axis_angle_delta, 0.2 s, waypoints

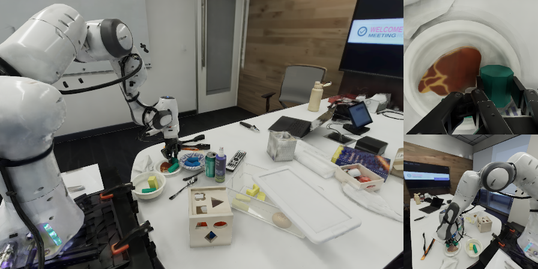R 493 372 32, 0 0 -100, 92 39 0, 37. Camera 138 -520 655, 46 77 -45, 86 -51 0

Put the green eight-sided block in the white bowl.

position: -0.1 0.0 0.1; rotation: -0.02 1.00 0.00 0.2; gripper: 0.0
